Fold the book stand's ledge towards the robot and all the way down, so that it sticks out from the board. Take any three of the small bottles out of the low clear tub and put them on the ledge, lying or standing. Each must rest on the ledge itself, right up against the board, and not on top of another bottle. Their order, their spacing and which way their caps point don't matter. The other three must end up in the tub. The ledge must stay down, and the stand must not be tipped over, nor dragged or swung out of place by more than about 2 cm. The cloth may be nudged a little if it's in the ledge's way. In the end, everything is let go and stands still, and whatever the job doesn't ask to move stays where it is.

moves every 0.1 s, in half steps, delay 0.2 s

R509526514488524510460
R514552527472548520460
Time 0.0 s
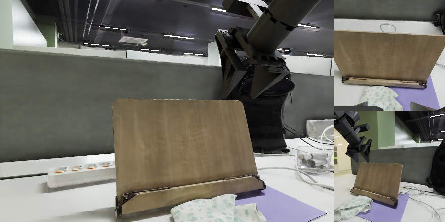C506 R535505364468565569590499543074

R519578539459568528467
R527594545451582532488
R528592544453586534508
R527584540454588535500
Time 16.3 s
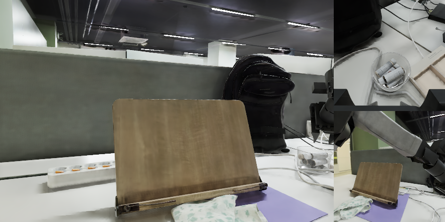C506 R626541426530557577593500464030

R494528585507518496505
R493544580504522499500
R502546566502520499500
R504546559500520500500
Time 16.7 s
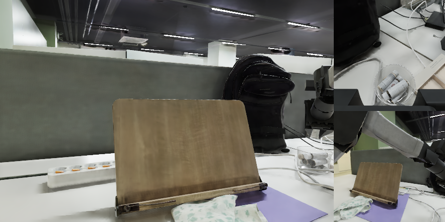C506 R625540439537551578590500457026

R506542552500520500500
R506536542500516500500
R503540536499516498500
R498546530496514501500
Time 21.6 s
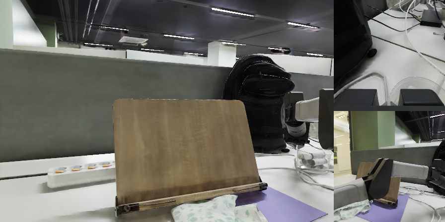C506 R626556458554545572580500440005

R495496497497498503508
R495496497
R496496498
R500496503
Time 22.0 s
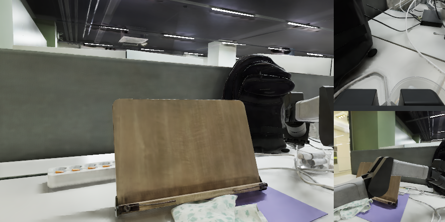C506 R625556458552547571581500441004

R502494506
R504494507
R504494507
R504494505
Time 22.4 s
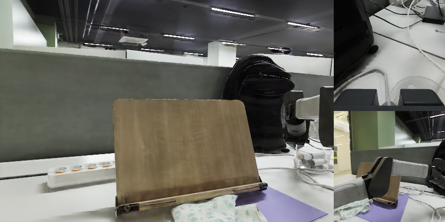C506 R625556457551548571581500442004

R504496505
R504496505
R504496505
R503496503
R503496503
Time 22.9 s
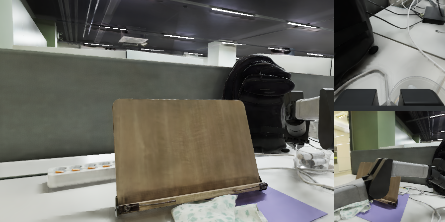C506 R625556458551548571581500441004

R501496502
R499496496
R498496494
R498496494
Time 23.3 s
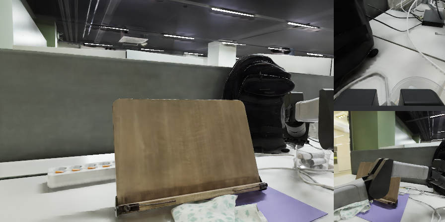C506 R626556459552545572581501441005

R495496491496494501500
R494496489497488500500
R491496486497482500500
R493496488499476498500
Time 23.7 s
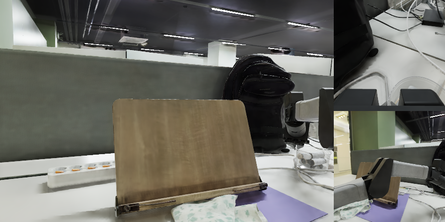C506 R625556457551546572582501442005

R495496491500472497500
R497496490500470497500
R496496488500470497500
R496496485500468497500
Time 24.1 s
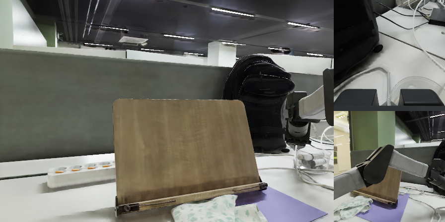C506 R623556455542547578588501452005

R496494485500468497500
R497496484500468497500
R497496484500468497500
R496496483500468497500
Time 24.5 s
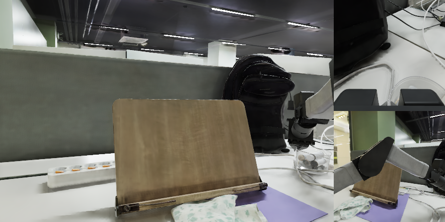C506 R622556454532547582593501463005

R496496480499468496500
R496496480499470496500
R496496480499470496500
R498496478500470497500
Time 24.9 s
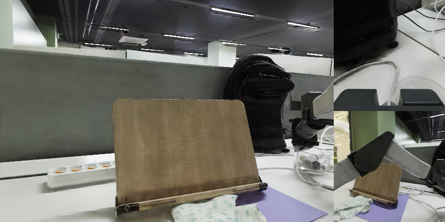C506 R621556451521547586597501476005

R499494483500476497500
R500494487500484497500
R501494492500490497500
R502494493500494497500
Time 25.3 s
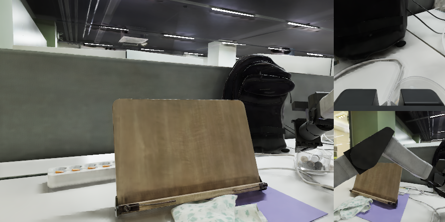C506 R620556450511547588599501487005

R502494493
R503494495
R503494495
R505494496
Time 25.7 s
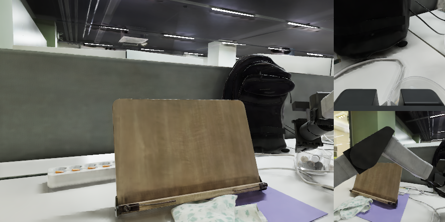C506 R620556449510546588599500489005

R505494496
R504494499
R504494499
R506494501
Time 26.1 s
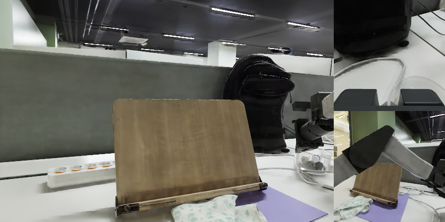C506 R620556449508547588600500490005

R506496501
R506496501
R506496501
R506496501
R504496502
R503496500
R503496500
R503496500500502500522
R503496500500502500521
R501496502500500500513
R495496504
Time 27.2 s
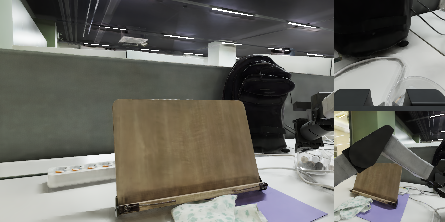C506 R621556448509547588599500489029

R489496506
R489496506
R491494508
R492478506
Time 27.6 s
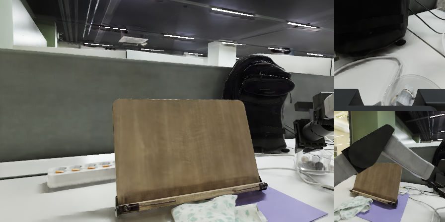C506 R622556448510547587599500489026

R497462505
R497448503
R497438500
R502444470498508501508
R507456442493518504508
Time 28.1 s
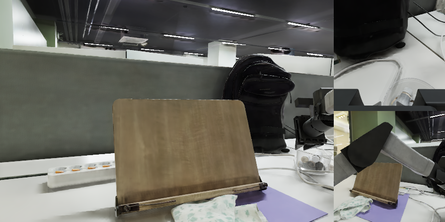C506 R622550448510547588599500489026

R506482444490516503506
R508504434487520506500
R511524431484522505500
R512540420481524508500
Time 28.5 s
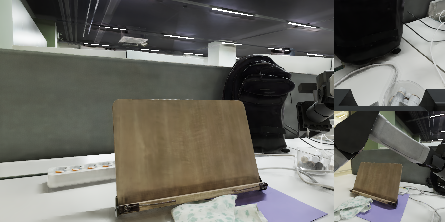C506 R622539441516547587598499482035

R513534443485518507500
R516524450489518506500
R517518458491516505500
R515520455491516505500
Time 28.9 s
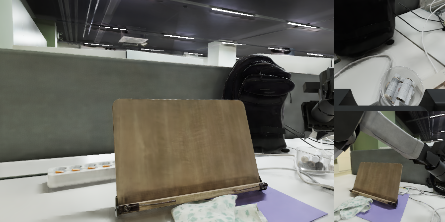C506 R623540434521552583597500475035

R511520460491514505500
R510522461491512505500
R508526465491510505500
R508528465491510505500
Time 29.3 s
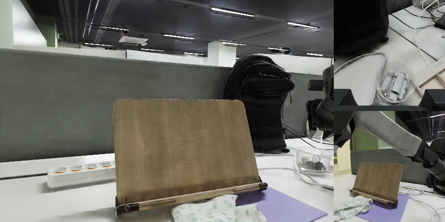C506 R624539429526553580595500470035

R509528467491510505500
R509526467491510505500
R507524474491508505500
R505524478493506504500
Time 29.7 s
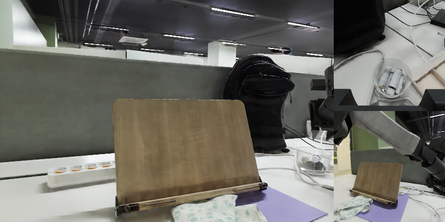C506 R625539426528555579594499467035

R503526482494504505500
R503526485494504505500
R503526485495504504500
R503526485495504504500
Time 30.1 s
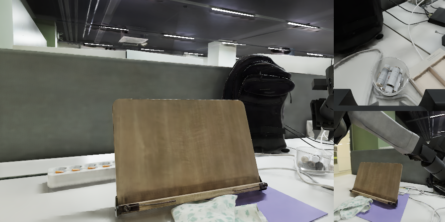C506 R625539425529556578594499466035

R503522487495502504500
R503512495
R503504500
R500504503
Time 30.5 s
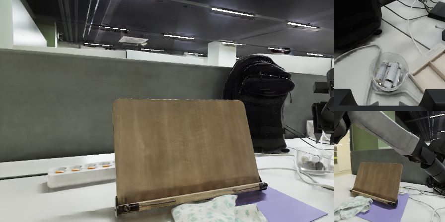C506 R625541423529558576593500464035

R497504503
R497504503
R497504503
R497504503
R500504503
R500504503
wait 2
R513508528503512495500
R524514555505522491500
R528514560505524491500
R530520568506528488500
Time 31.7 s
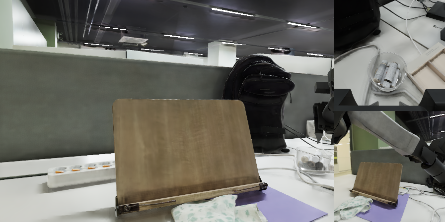C506 R628541425533557575592499461035

R531520570506532488500
R530514556504526489500
R529518546502528490500
R529524536501528492500
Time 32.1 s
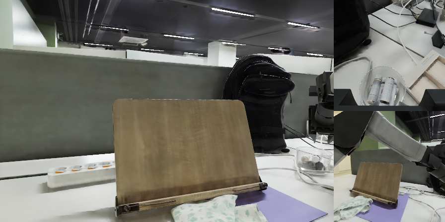C506 R632543437545551573586496450035

R524522529499522493500
R517534525496520495500
R510542518492518496500
R510540518493516498500
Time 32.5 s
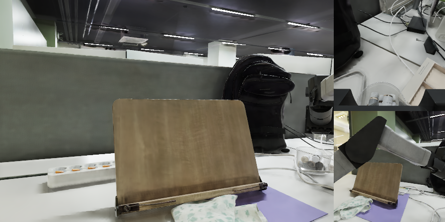C506 R637544444556546569580494440035

R502546506492512499500
R497548497490508500500
R498546494490506500500
R497538497491504502500
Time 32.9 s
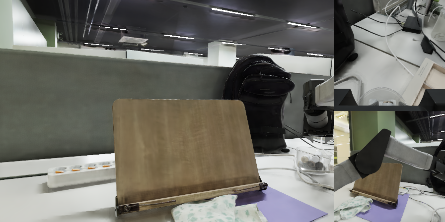C506 R638547446560546566576492436035

R494538499491502502500
R494536499493502501500
R494538499493500501500
R493536498493500501500
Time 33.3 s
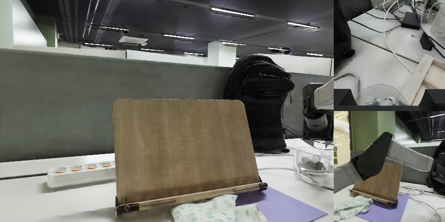C506 R638550445560547564576492435035

R493536498493500501500
R494532499493500501500
R494532499493500501500
R494532499493500501500
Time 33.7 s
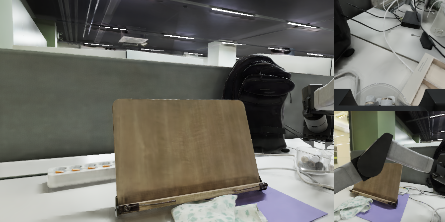C506 R638550445560548564576491435035

R494528499493500501500
R493520498
R494510499
hold
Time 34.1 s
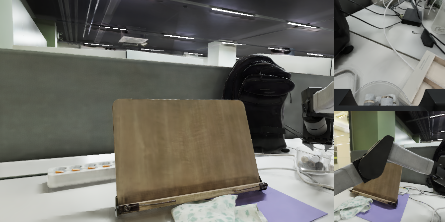C506 R638554445560550563576490436035

R500496503
R503496500
hold
hold
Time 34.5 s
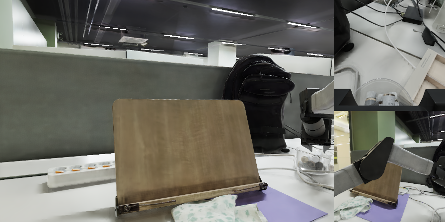C506 R637554445560550563576490436035

hold
R500508497
R499514496
R498518494498500501500
R498522494
R497516497498500501500
R499516498
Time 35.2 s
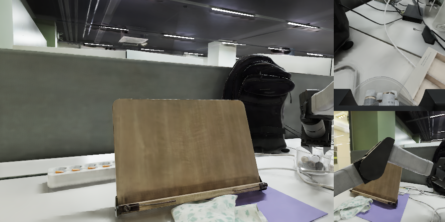C506 R637556445560551562576489436035

R500518500
R499518498
R500516500
R500514500
R500512500
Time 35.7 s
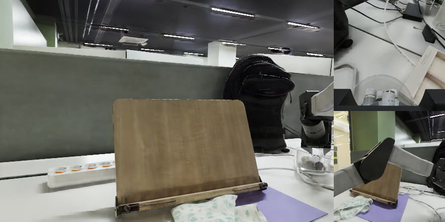C506 R637557444560551562576489436035

R500512500
R500510500
R500512500
R500508500
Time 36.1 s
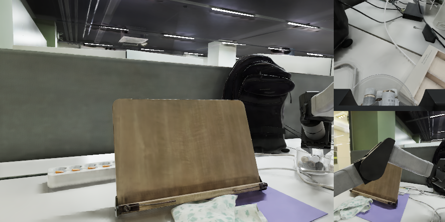C506 R637557444560551562576489436035

R500504500
hold
hold
hold
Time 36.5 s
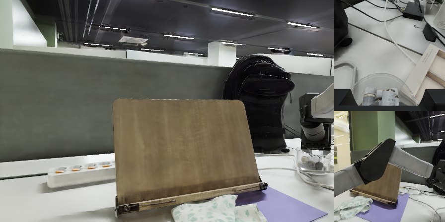C506 R637559444560551562576489436035

hold
R500498500498500501493
R500498500498500501493
R500498500498500501487
R497498500498500501487
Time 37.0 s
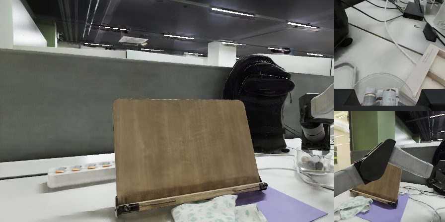C506 R637559444560551562576489436024

R497498500498500501493
R499498498498500501488
R502498499499500498493
R500498500499500498493
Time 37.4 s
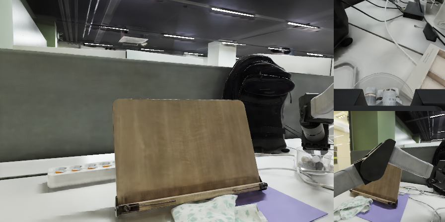C506 R637559444559552562576489436021

R500498500500500500493
hold
hold
hold
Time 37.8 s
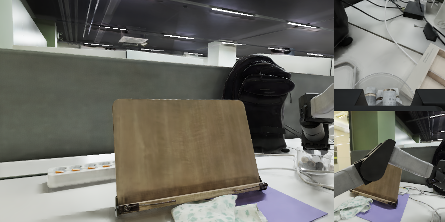C506 R637559444559552561576489436020

R500494503
R501488504503500497490
R502482506
R504476507506500498490
R504470512507500496490
R504462515510500497490
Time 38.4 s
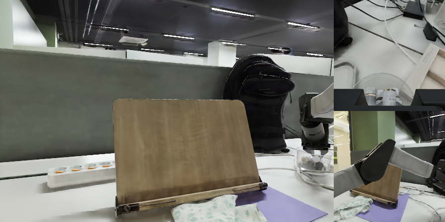C506 R637558444559552561576489436020

R505450519512500496490
R505444522512500496490
R504424520516500495490
R504410517518500493490
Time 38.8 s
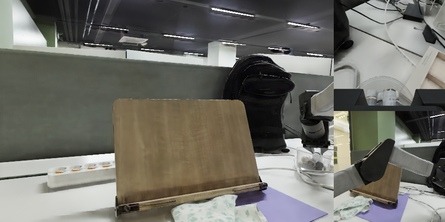C506 R637554446560550563576490436020

R500402510518500493490
R500374510522500492490
R502376509522500492490
R502380512522500492490
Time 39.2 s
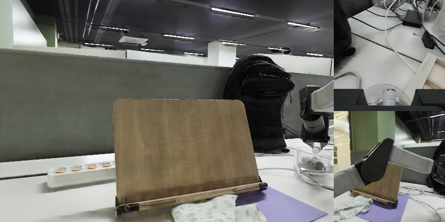C506 R638550447560548564576491435020

R500394510521500494490
R502412509516500495490
R502422509516500495490
R502422509516500495490
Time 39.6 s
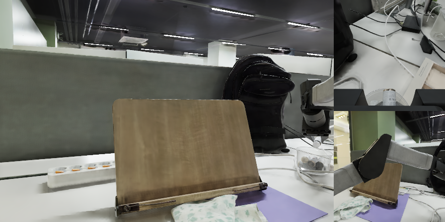C506 R638546447560546565576492435020

R501426507515500496490
R501438507512500496490
R501462507509500498490
R499490506
